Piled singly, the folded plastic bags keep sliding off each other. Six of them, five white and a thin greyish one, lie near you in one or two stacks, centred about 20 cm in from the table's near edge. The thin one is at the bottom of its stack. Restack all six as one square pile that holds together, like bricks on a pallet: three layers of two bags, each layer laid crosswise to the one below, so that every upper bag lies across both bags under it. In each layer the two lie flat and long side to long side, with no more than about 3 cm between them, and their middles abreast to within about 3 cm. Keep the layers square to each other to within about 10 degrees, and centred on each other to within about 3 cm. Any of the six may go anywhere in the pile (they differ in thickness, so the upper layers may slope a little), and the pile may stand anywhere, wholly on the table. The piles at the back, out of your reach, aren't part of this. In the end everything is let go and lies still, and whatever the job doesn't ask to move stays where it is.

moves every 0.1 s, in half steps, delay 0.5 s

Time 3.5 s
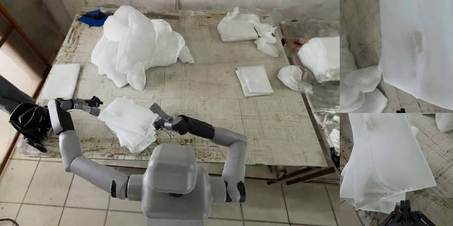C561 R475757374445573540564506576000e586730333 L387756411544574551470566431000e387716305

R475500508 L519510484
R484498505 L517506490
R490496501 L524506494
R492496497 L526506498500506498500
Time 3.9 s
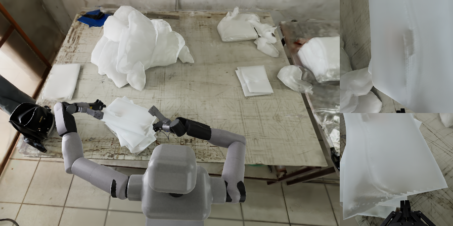C561 R470767376445574539564507576000e584732333 L391765411545573551471566431000e387718303

R492496497 L526506498500506498500
R492494497 L526508500500506498500
R492494497 L526506500500508498500
R492494497 L526506500500508498500
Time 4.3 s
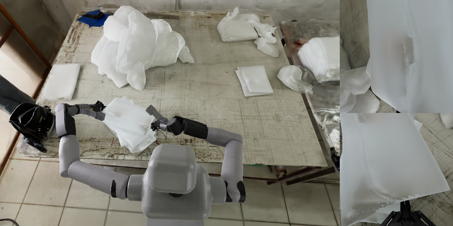C561 R469768378446575539565506576000e581731334 L389766409542575552471565430000e385717299

R492494497 L526508500500506498500
R492496497 L526508500500506498500
R492496497 L526506498498506498500
R492494497 L526506498498508498500
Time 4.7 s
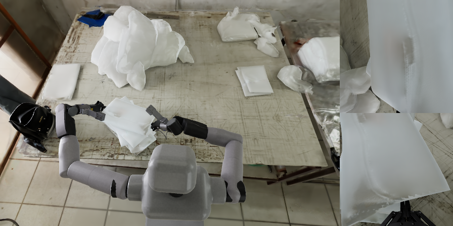C561 R469768378446575539565506576000e581731334 L389766409542574552471565430000e385716299

R492494497 L526506500500508498500
R492494497 L526506500500506498500
R492494497 L526506500500506498500
R492494497 L526506500500506498500
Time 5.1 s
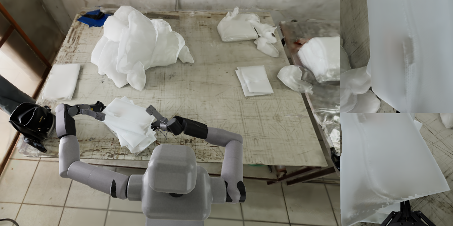C561 R469768378446575539565506576000e581731334 L389766409542574552472565430000e385717299

R500482498 L532494501500506498500
R510470499 L540482502500506498500
R545466510 L575478511500506498500
R576468519500500502500 L606478518500506498500
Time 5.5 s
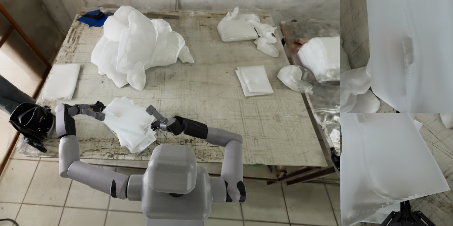C561 R469768378446575540565506576000e581731334 L389766409542575552471565430000e385716299

R607478528 L635486522502508498500
R619480531 L649492522502508498500
R630486532e601460444 L657498521500508498500
R628486532e595456439 L657498521500508498500
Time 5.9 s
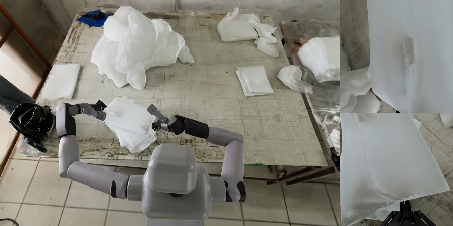C561 R473765378446575538564507577000e586730332 L394764410541575552472564429000e385716299

R630488534 L657496521500508498500
R630492532502500502500 L657496519500506498500
R628492532 L657496519502506496500e545542554
R629492530 L656498517500508496500e554542559
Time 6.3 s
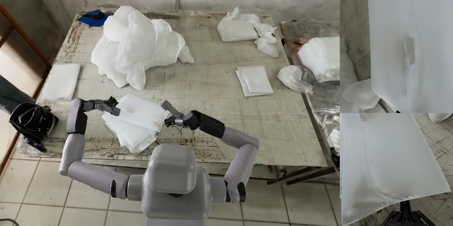C561 R493763382446575537563507577000e601725326 L414761415541575552472565429000e385717300

R627494530 L656498517500506496500
R628494532 L657496519500506498500
R627498530 L654500518500506498500
R625500530e515498466 L652504518500506496500
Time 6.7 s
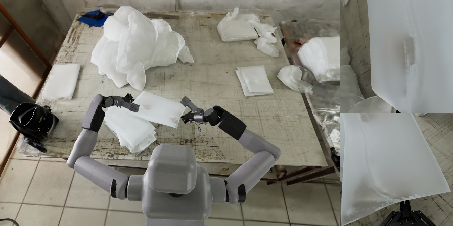C561 R523762389446575537563507578000e618717311 L444761421541575552471565429000e392723310

R623508531500498502500e510506477 L650514516500506498500
R619518529 L648520518
R617532527 L646532516
R615540525 L644540515
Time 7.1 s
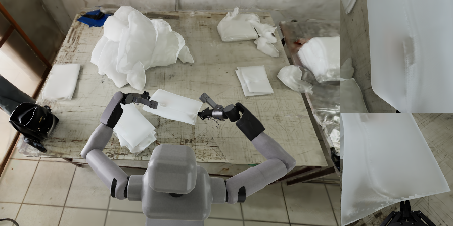C561 R550762395446575538563507577000e625712301 L470761427541575552472565429000e404729322

R607558524 L636558511
R597572525 L626572512500502498500
R576592519e475544536 L605594508
R562606516e466554543 L591608502
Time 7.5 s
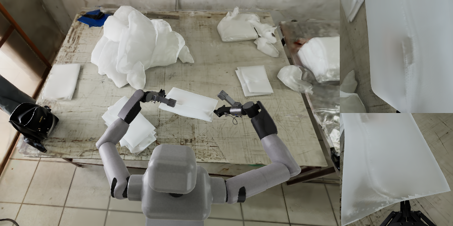C561 R576766400445575537562506578000e627712298 L496766432541575552472565430000e421732332

R533612509 L564616496
R519612506 L548612494
R500586502 L529588491
R492564501 L521566490
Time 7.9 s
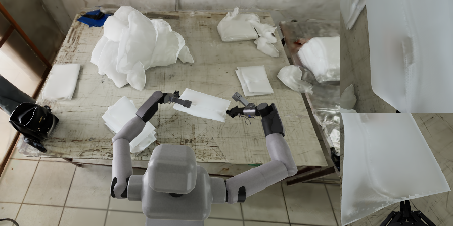C561 R599780405446575538563505578000e624716302 L519780437542574553472566430000e439735337

R486530503 L517530492
R486510501 L515510491
R486498501 L517498492
R486498501 L517498492
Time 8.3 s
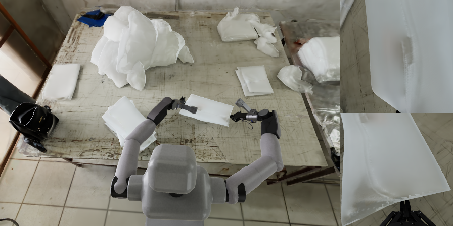C561 R606801406446575538563506577000e618724309 L526801438541574553472565430000e451738337

R488498503 L517498492
R488498503 L517498492
R488498503 L515498493
R486496503 L515498493
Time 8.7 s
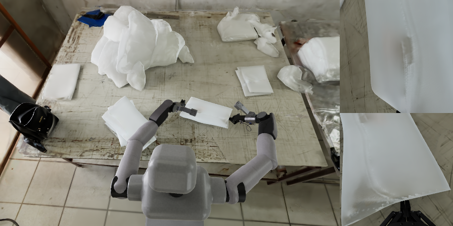C561 R606805406446575537563507577000e615727311 L526805438541575552472565430000e454739336

R486496503 L515498493
R486496503 L515498493
R488496503 L515498493
R488496503 L515496493
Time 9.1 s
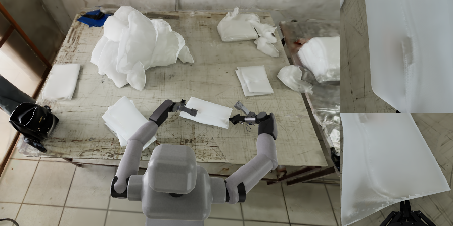C561 R606805406446575537563507577000e615727312 L526805438541575552472565430000e455739336

R488496503 L515496493
R486508505 L516508495
R486520505 L516520495
R486522505 L516524495
R486520503 L516520495
R486512503 L516512495
R486508503 L515508493
R496502498 L504504496
R506496495 L492500499
R517490492 L480494506
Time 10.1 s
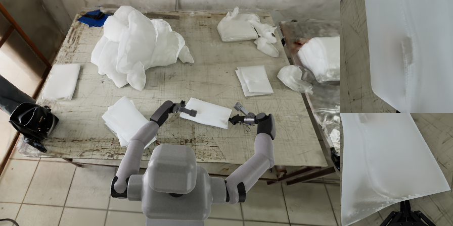C561 R606809407446575538563507577000e613729314 L526809438541574553472565430000e457739336

R529486491 L467490513
R524460494502498498500 L472466519498496500500
R512436499504496498500 L482446522496494498500
R496396502510490495500 L484410526494490497500
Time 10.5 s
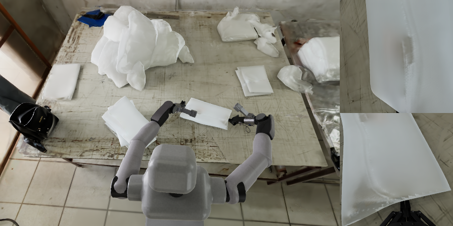C561 R606810406445575537562507578000e612729314 L526810438543574552471566430000e458739336

R488372501511486493500 L472392527489486495500
R468356503515482493500 L452380521487480493500
R452358502517478490500 L435382510485476493500
R418378504521474488500 L411396494481472492500
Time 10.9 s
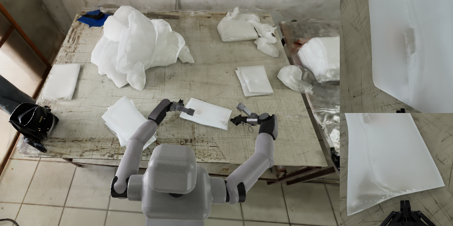C561 R609803405444574536560507579000e615725312 L523804440543575551472564429000e454736338

R394398506523472490500 L400408481479470490500
R370438504523468488500 L387430468477466490500
R362466505523468488500 L384444461477464490500
R352486502523466488500 L383462449475464488500e405482475
